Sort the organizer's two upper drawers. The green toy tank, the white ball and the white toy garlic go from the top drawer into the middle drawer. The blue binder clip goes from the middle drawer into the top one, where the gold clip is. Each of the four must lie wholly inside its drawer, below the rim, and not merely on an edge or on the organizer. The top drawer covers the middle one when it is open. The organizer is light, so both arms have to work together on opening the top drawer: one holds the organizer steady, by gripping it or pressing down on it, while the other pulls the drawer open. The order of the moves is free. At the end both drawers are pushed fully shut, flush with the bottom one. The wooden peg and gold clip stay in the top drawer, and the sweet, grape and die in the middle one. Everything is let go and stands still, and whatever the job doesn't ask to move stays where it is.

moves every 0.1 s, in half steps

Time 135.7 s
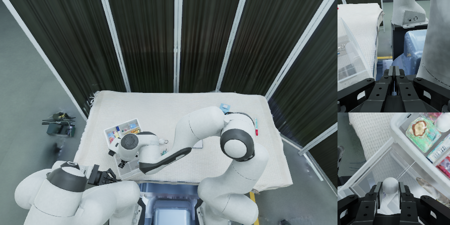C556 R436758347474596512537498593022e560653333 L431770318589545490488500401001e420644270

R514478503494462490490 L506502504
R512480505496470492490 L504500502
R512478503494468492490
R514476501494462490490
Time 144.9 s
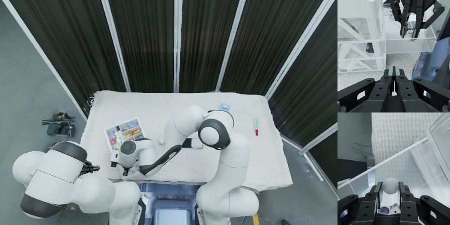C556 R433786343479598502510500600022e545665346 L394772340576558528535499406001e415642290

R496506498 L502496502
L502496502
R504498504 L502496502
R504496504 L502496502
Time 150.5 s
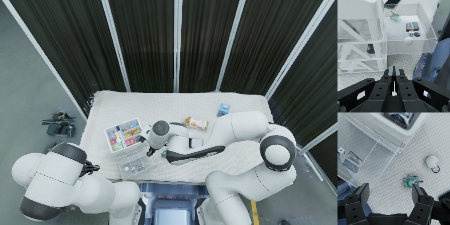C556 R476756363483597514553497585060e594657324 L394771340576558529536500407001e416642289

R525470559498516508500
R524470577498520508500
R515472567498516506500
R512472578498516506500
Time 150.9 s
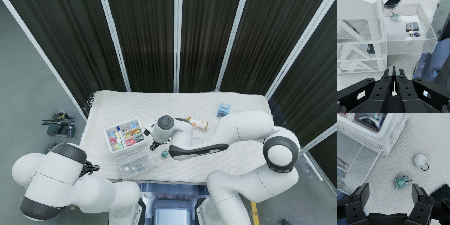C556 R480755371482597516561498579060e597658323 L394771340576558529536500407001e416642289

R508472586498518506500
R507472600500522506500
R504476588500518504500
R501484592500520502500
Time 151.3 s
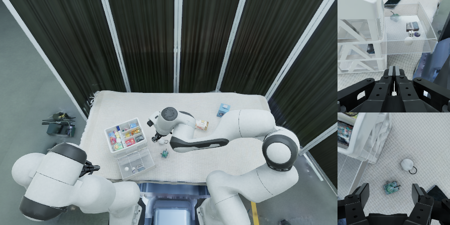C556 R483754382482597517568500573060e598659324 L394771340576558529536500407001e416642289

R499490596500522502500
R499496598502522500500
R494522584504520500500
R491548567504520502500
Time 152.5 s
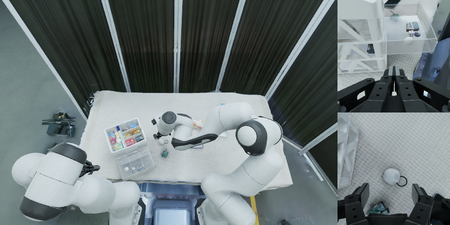C556 R485779395485597522584501555060e582659336 L394771340576558529536500407001e416642289

R489540515502508500500
R487530521504506500500
R489528523504506500500
R489528523504506500500
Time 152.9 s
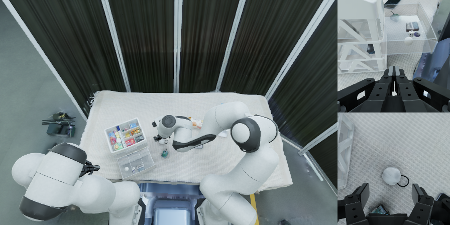C556 R485785395486596522585500552060e579660339 L394771340576558529536500407001e416642289

R487524521
R487520519
R485518519502504502500
R485518519
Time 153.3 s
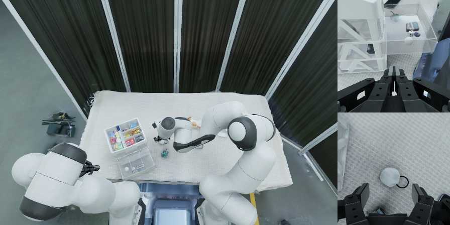C556 R485788395487596524586499550060e577661340 L394771340576558529536500407001e416642289

R485520517
R485518517
R485512515
R483508515
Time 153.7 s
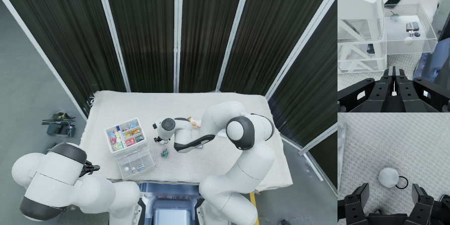C556 R486790395487596524587499550060e576661341 L394771340576558529536500407001e416642289

R483506515
R483506515
R483506515
R483506513
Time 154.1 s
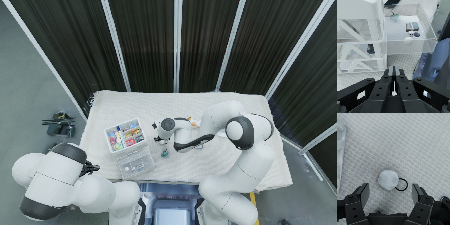C556 R485790397487596525587499549060e575662342 L395772340576558529536500407001e416642289

R486506507
R490506502
R498506500
R502504498
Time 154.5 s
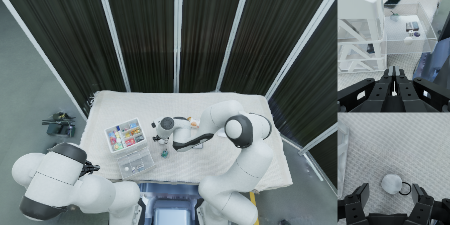C556 R483791397485596524587501550060e575663344 L394772340576558529536500407001e416642289

R504502500
R504498500
R506496502
R504496500
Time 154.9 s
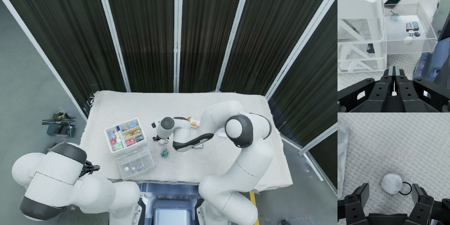C556 R483791397486596524587501549060e576664344 L394772340576558529536500407001e416642289

R504496500
R502496500
R502496500
R502496500
R502496500
R504498500
R504498500
R504498500
R504498500
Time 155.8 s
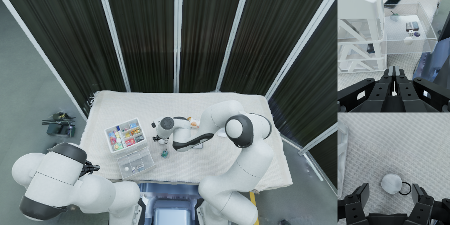C556 R483791398486596524587500549060e576664344 L394772340576558529536500407001e416642289

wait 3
R502518500500508498500
R502536500500514498500
R500552500500514498500
R496558500500510500500
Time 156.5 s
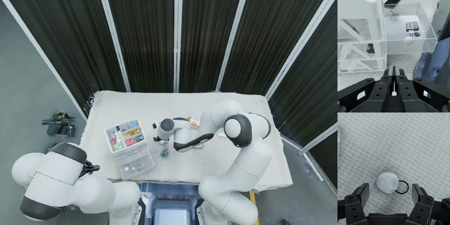C556 R485793398488596525589499546060e575664345 L394772340576558529536500407001e416642289

R488554503498508500500
R482548503498506504500
R480544505496504504500
R480542503496502506500
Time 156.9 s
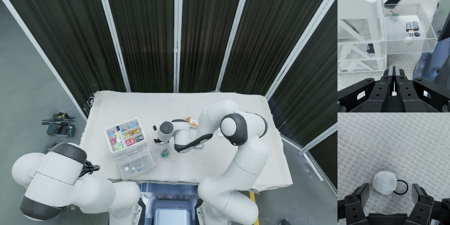C556 R486799397490596526590497544060e573666347 L394772340576558529536500407001e416642289

R480538503496502506500
R480538503496502506500
R480538501496502504500
R480538501496502504500
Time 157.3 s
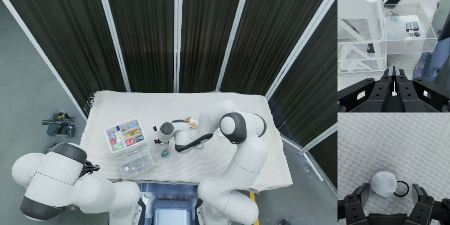C556 R486801398490596526590497544060e573668349 L394772340576558529536500407001e416642289

R480532501496504504500
R480528501496504504500
R482524501496504504500
R484522501
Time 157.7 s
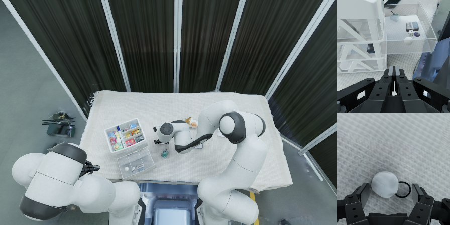C556 R485803398490596526590498544060e572669350 L394772340576558529536500407001e416642289

R484520501
R484520501
R484518501
R488514501
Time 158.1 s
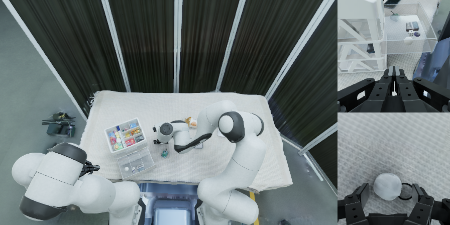C556 R484805398489596525590499543060e572671352 L394772340576558529536500407001e416642289

R494508500
hold
R502498502
R504494502
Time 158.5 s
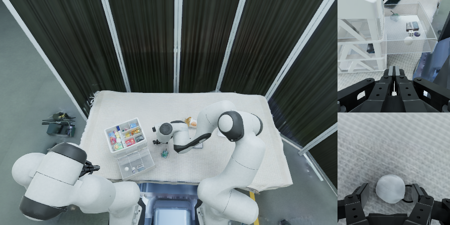C556 R483806398488596524590500543060e572673353 L394772340576558529536500407001e416642289

R504494500
R504494500
R504494500
R504494500
R504494500
R504494500
R504494500
R504496500502498500460
R504496500502498500460
R504496498500500500460
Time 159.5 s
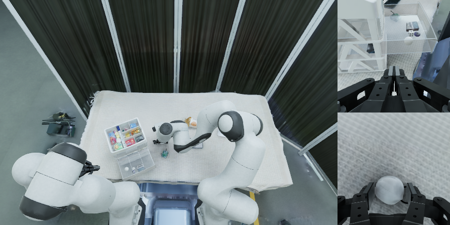C556 R483806398488596525590500543038e572672353 L394772340576558529536500407001e416642289

R504498496500500500460
R502500494500500500470
R502500494498500500470
R502500494498500500470
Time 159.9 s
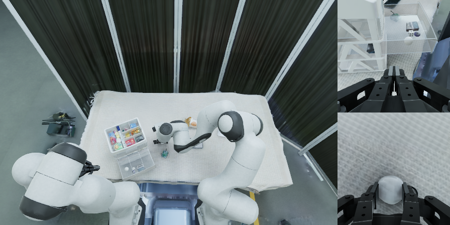C556 R483806398489596525590499543030e572672353 L394772340576558529536500407001e416642289

R502500496
hold
hold
hold
R498476500
